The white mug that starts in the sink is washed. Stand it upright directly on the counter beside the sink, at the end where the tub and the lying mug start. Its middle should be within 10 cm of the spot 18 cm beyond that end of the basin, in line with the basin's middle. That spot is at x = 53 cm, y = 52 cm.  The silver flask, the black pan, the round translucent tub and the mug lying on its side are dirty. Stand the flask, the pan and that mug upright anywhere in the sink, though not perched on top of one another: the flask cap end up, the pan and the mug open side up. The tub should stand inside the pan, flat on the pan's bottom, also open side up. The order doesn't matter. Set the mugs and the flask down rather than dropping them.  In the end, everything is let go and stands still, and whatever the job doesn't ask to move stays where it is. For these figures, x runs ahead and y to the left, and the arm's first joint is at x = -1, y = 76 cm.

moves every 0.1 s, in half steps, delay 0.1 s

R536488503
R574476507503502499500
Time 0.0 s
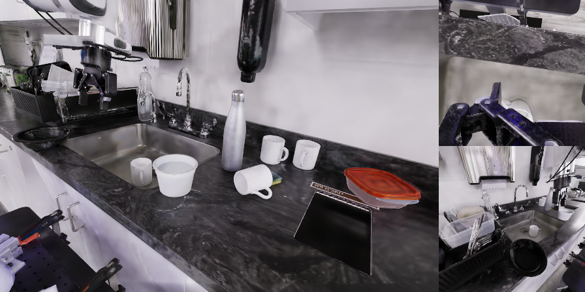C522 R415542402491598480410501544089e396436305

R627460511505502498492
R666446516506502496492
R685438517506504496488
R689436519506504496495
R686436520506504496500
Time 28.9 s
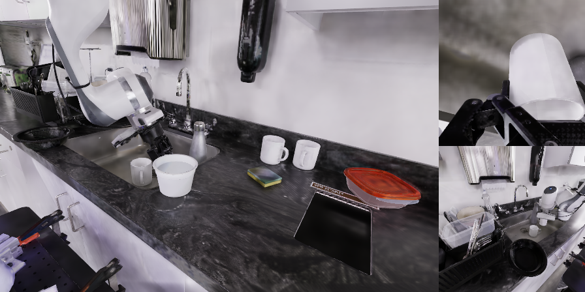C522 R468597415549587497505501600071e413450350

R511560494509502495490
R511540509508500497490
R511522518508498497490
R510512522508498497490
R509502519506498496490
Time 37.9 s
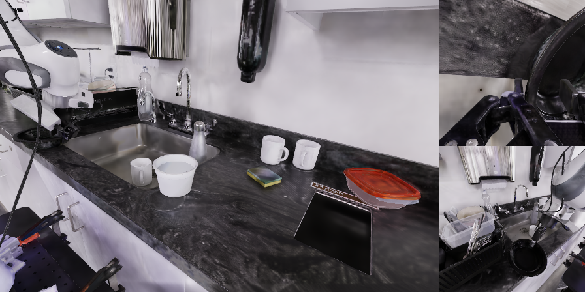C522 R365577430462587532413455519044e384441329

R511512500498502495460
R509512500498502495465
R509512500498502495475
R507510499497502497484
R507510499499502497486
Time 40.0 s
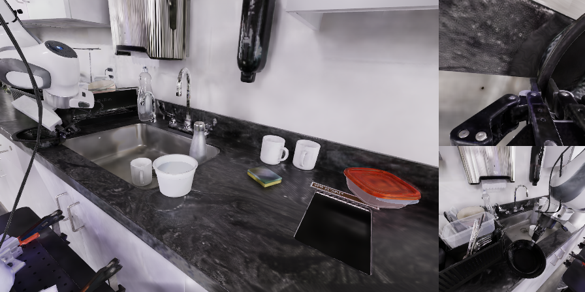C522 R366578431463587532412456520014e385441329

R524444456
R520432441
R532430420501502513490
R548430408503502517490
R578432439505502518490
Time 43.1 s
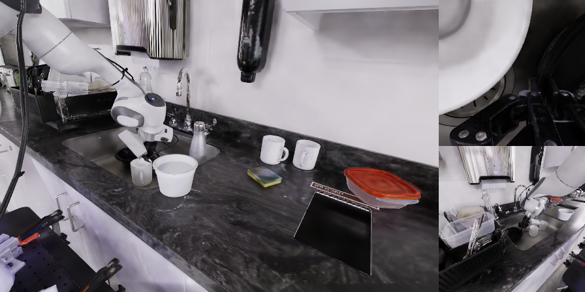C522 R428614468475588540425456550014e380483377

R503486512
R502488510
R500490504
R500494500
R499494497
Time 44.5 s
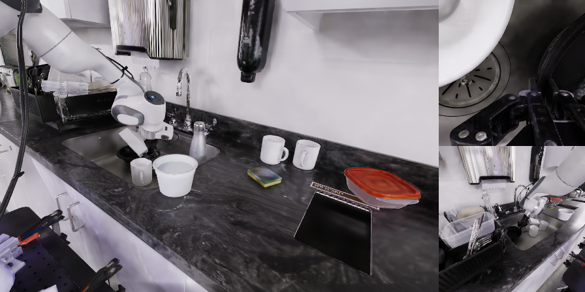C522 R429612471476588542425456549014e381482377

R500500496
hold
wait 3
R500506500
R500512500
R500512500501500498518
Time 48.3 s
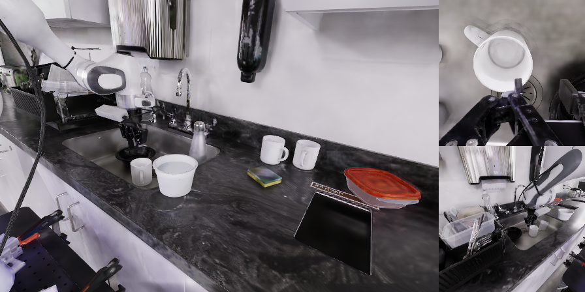C522 R427590443503600501416502554046e364466358

R491490485497504503500
R491494491
R495496496
hold
hold
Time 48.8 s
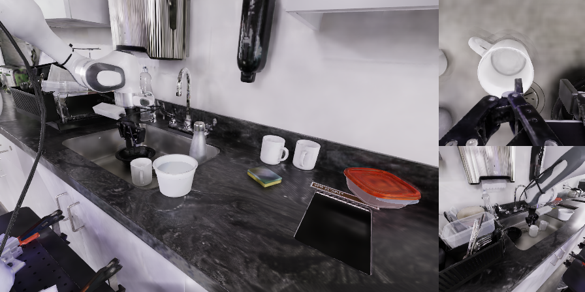C522 R426589440502600500417502555046e365465357

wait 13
R502528501
R502552501
R502576501
R507588503
R512580508
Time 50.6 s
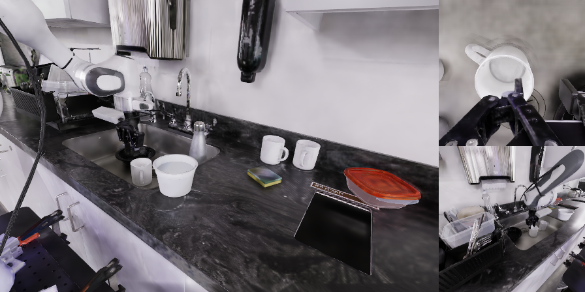C522 R424596439501600498417502556046e365467359

R514568513
R512544517
R511526518505498498500
R510516518505498498460
R509512515507498499460
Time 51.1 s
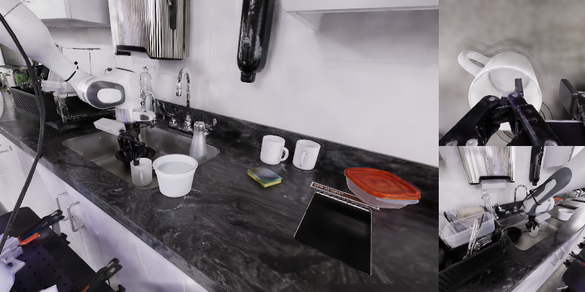C522 R425603439502600497417504556044e364471363

R507512514506498501460e511502509
R508512512506498501466e511502509
R507510510504498500475
R504506506502498501484
R500502504502500501493
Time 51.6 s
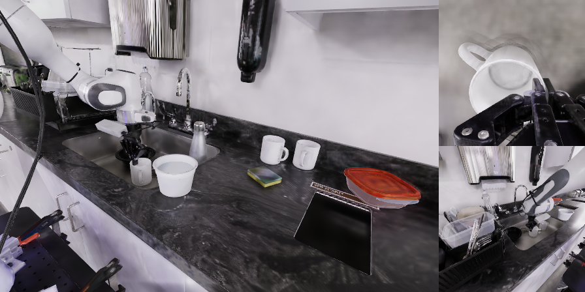C522 R427604440502600499417502555005e365472363

R497502501500500500494
R497502501500500500494
R498502499500500500494
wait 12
R503466497
R506430496
R536382488
R562340480
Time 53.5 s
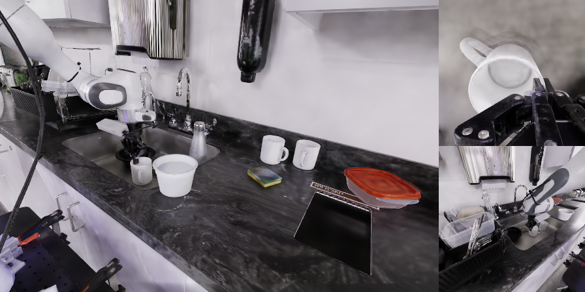C522 R430597442505600500416504554005e367468361

R586326460
R602330443497506507494e576392429
R614352422496504509494e588398432
R617372410497504512494
R621392401497502512494
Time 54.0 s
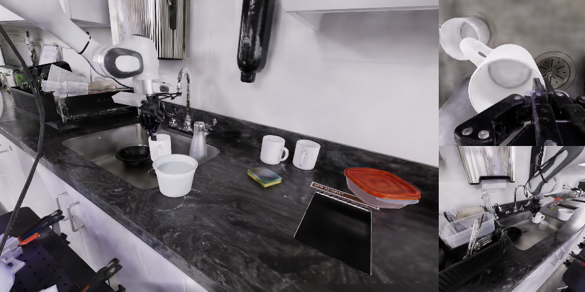C522 R451572437507600501417506555005e374459355

R625406398497500512494
R632422397498500510494
R637434399496500509494e592454462
R638456393496500509494e595462470
R637468391496500509494
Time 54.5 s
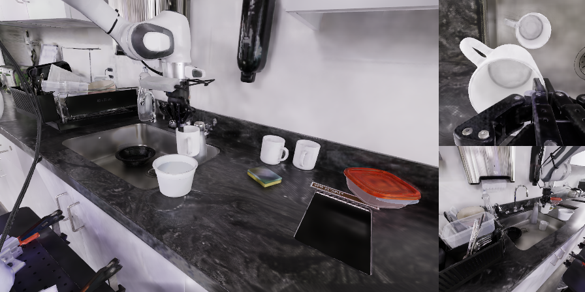C522 R483560417506600500417505556005e390451351

R631480388499498508494
R628488386499498508494
R615496396499498508494
R604500406498498505494
R574506433e561500492
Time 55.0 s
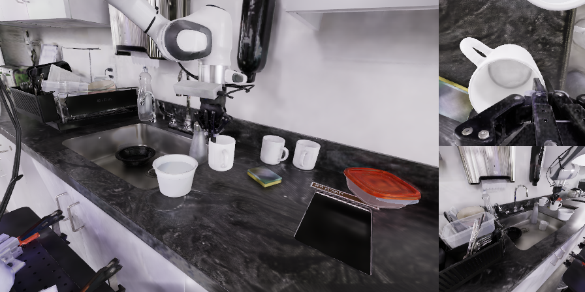C522 R508561397504600500417503556005e403450351

R551512455e547502497
R525520478
R510524492
R503520497
R503516499
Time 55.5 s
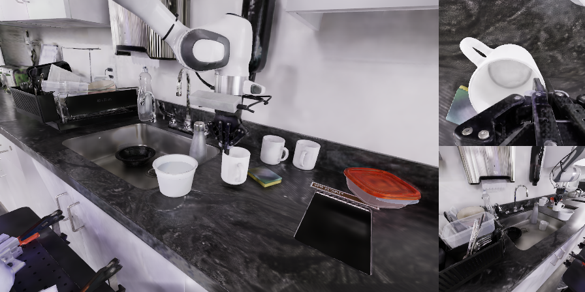C522 R513566393502600500417502555005e410451352

R504510495
R505506494
R506500492
R506496492
R504496491
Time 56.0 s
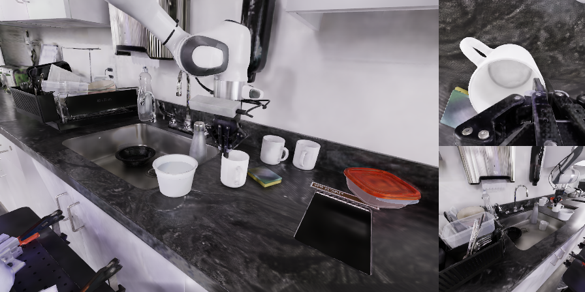C522 R513568393502600500417502555005e410452354

R504496491
R504496491
R503496493
R501496494
R500496496
R500496496
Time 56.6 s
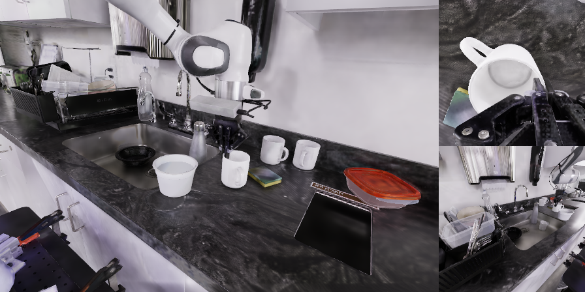C522 R513568393502600500417502555005e411452353

R499496497
hold
R496498500
R496500500
R496500500
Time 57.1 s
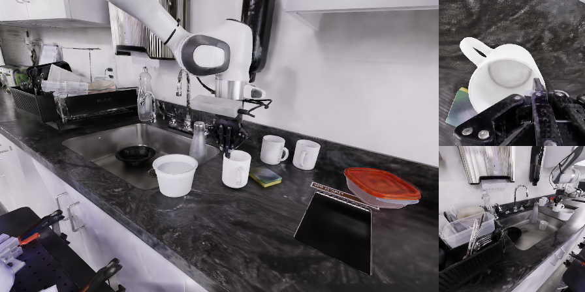C522 R514568393503600500417503555005e411452353

R496500498
R496500498
R497500497
R497500497
hold
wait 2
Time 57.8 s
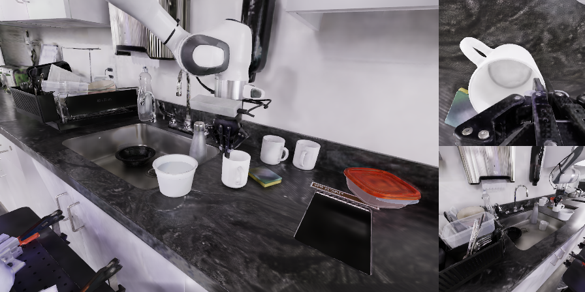C522 R513568392503600499417502555005e410452354

hold
R499500502500500500518
R499500502500500500518
R500500500500500500518
R499500502500500500509
R497502501
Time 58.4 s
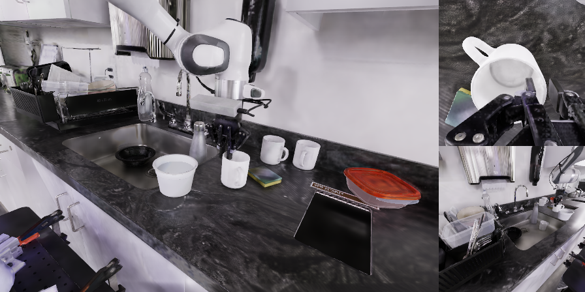C522 R513567392503600499417503555024e410452353

hold
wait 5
R497474501502500501521
R497448501502500501521
R491432496504500502519
R482424492505502502510
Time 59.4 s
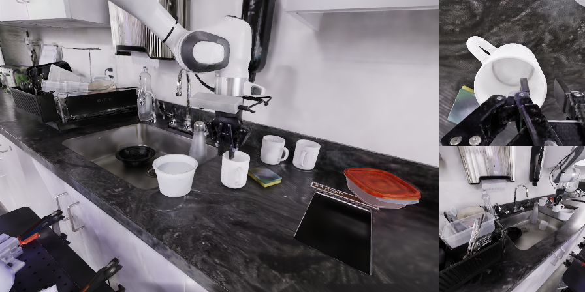C522 R514562392504600498416504554044e408449349

R453432463515504505500
R450456464515504505500
R439476460518504508500e492442376
R435492460523502508500e484456394
R427502447527502508500
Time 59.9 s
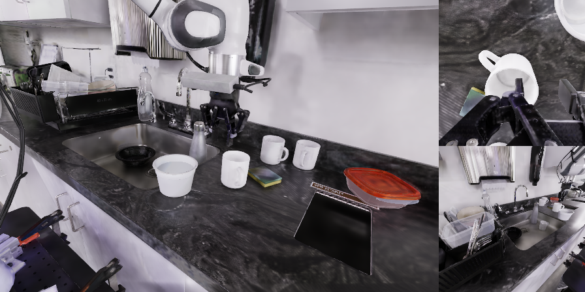C522 R506553383502600504417499555045e402442337

R435506455527502503500
R425506438532500501500
R433510430530500496500
R439510422526500492500
R455506434518500489500
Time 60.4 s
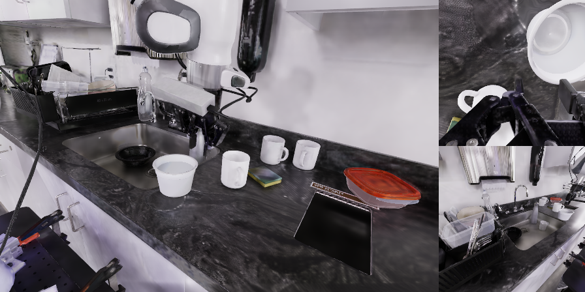C522 R491557370494597522418483555045e393440330

R469502451512500488500
R487494475508500488500
R500486491505500489500
R508482501505500489500
R513482506507500490500
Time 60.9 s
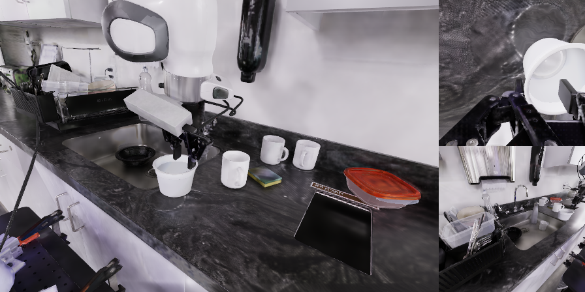C522 R487559365496597524418483555045e385441330

R515482507506500492500
R515484505506500492500
R514486504505500494500
R510490502502500495500
R505496502
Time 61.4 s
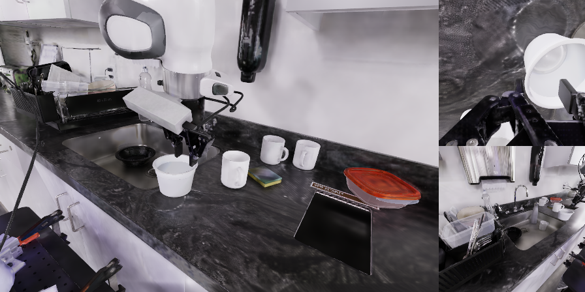C522 R488557365499597526418484554045e383442330

hold
hold
hold
hold
hold
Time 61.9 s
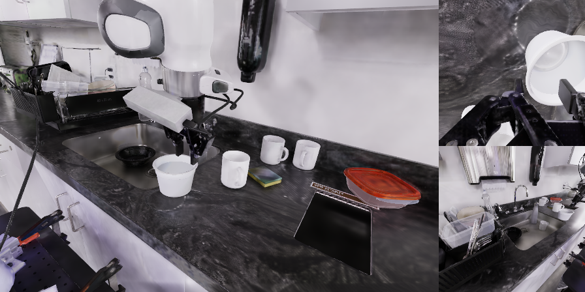C522 R488557366500597526418485554045e384441330

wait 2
R506524505
R512550512
R511570518
R507582523
R505572522505500504500
R505558522505502504500
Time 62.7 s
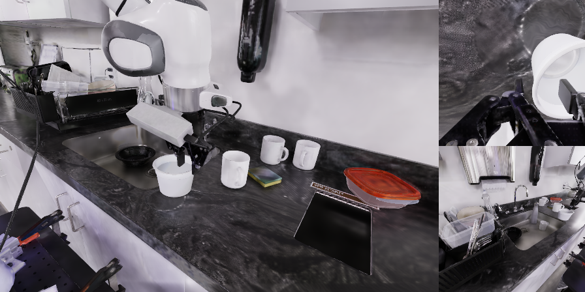C522 R489567367501597524417488554045e390440329

R505536518505502504500
R505520513
R507508510503500503460
R507504508501500503460
R508502506501500503460
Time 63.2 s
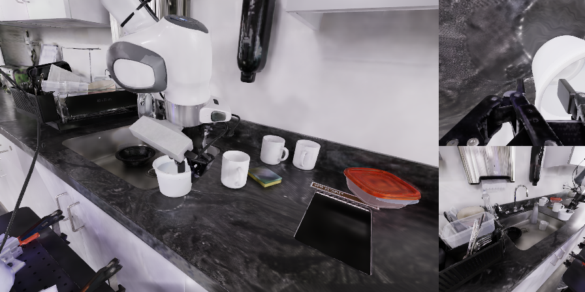C522 R489572368500597526417486554033e398439327

R508500506501500503467
R506500505501500503476
R504500502499500502486
R500500500499500502495
hold
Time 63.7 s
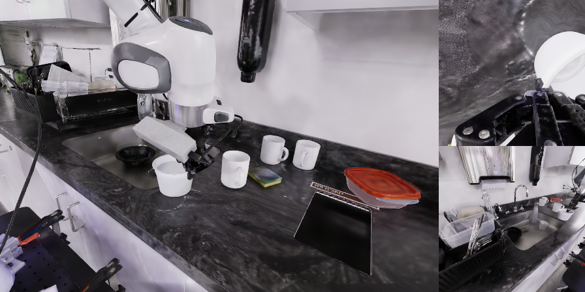C522 R490572369500596527417485554003e400438326

hold
R496500498
hold
hold
hold
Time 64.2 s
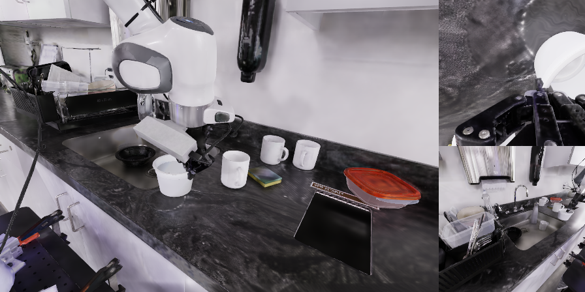C522 R490572369499596526418485554003e400438326

hold
hold
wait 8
R493480506
R491460511
R468444551
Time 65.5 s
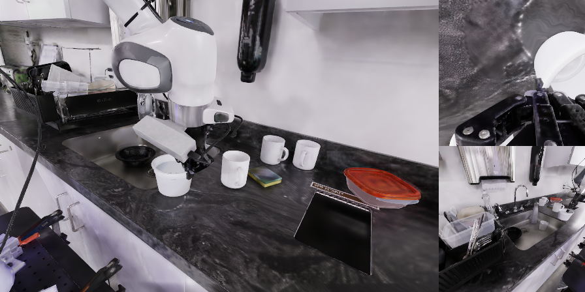C522 R489571370497597526418483554003e397439327

R451434590
R427438629501502494496
R411448649501502494496
R405472657501502494496
R405492657502502495496e439526529
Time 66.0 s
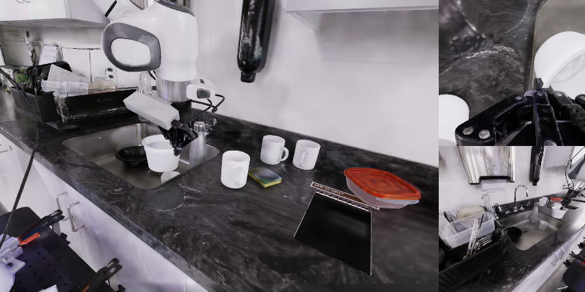C522 R472563395498597524417485553003e383442332

R411520655503502497496e476518533
R418538652504504495496
R427554652506504496496
R430562655507504499496
R430560661511504500496
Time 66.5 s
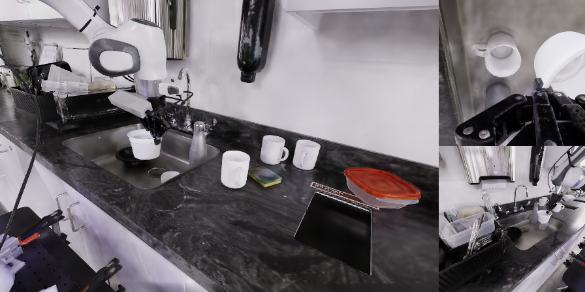C522 R451573422499598522416488553003e377448341

R430554666513506501496
R429546668511506500496e489560587
R431546668506504496496e472574591
R432552667504504495496
R433556667505504494496
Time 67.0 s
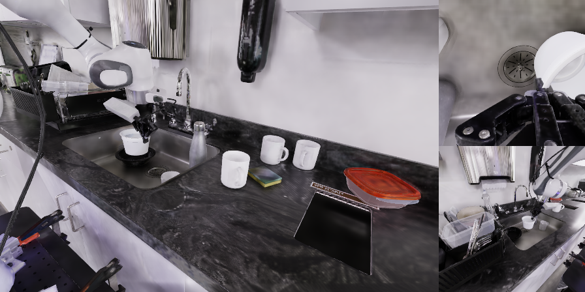C522 R434581448497597525417484553003e375456353

R443558650502504495496
R453556634502504495496
R472546606
R485534583e498560549
R501520557e509536533
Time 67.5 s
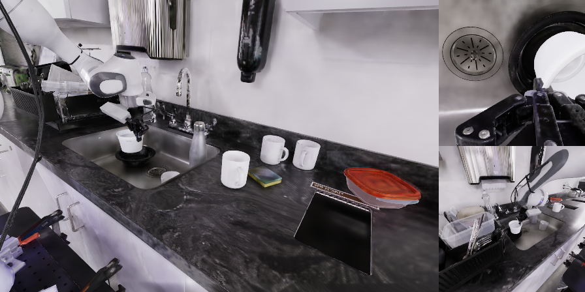C522 R421590469500597525417487554003e369469364

R510506537
R515498524
R514494517
R509494513
R508496512
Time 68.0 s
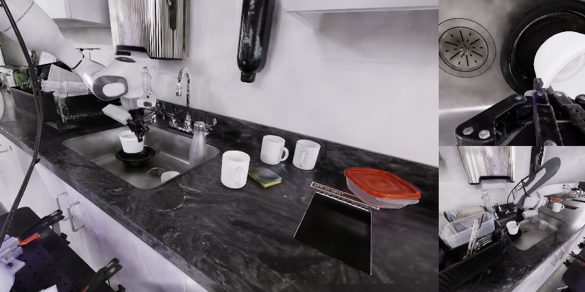C522 R422592472500597525417486554003e370473367

R507498510
R504498506
R503500503
hold
hold
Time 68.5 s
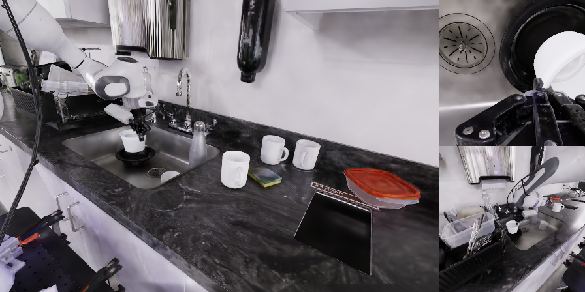C522 R423591473500597526417485555003e371473368

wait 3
R498522499
R498544499
R500562500
R507572503
R510562507
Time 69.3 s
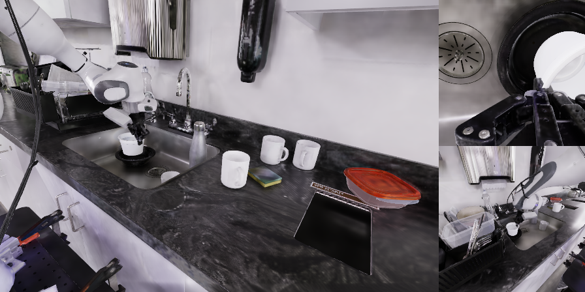C522 R421600472498597525418484555003e371476370

R511548509
R511532509
R510520511
R509510509
R509504509
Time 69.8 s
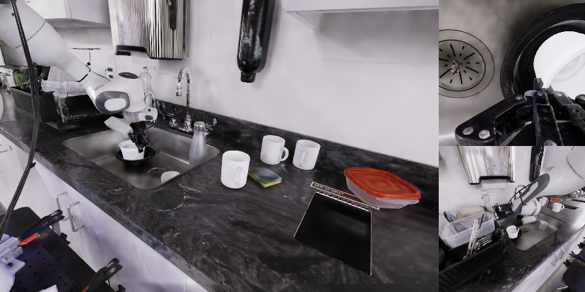C522 R421605473498597525418485555003e371480372

R509500509
R508500506
R508500506
R509502504
R507502503
R504502502
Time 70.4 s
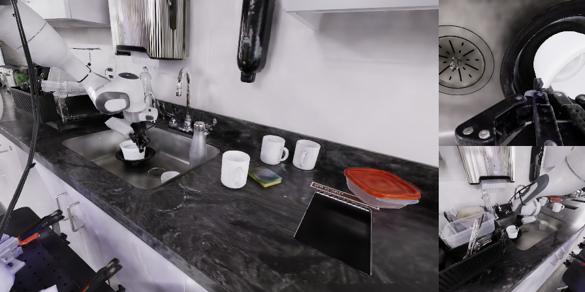C522 R422605473500597526417485554003e371480372

hold
hold
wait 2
R503504499
R505508498
R505508498500500500518
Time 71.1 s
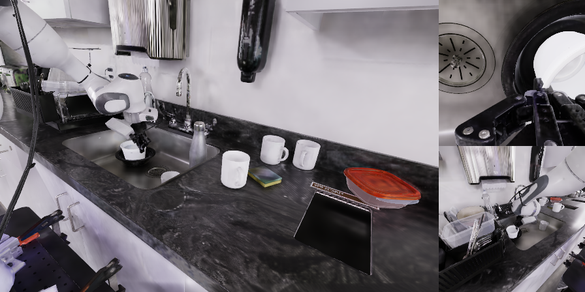C522 R423606473500596526417485554004e371481373

R503506497500500500518
R503504499500500500517
R500502500499500502508
hold
hold
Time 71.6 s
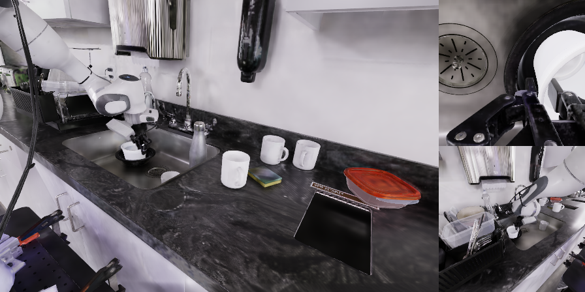C522 R423606473500596526417485554021e371481373

hold
hold
hold
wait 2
R497466492500500500523
R493434486500500500523
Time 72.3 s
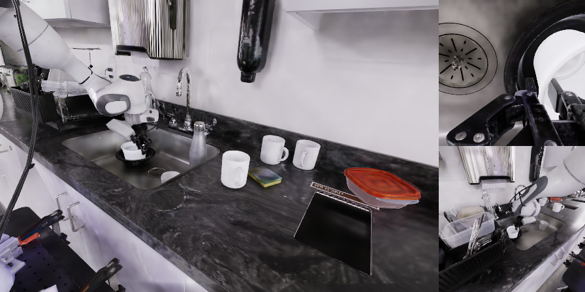C522 R423606474500596527417485554028e371479371

R494390480500500500528
R492356468497500501519
R490346465496504505540
R486352463495506506533e515396423
R486386463495506506537e518416436
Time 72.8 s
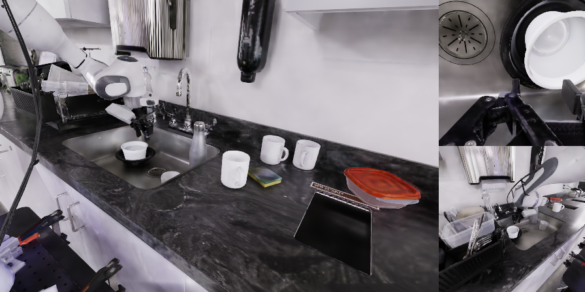C522 R424584475501596529416486552059e371472366

R485418465495506506530
R487454466494506504521
R489480466492506503512
R491494467493506501500
R493498471493506501500
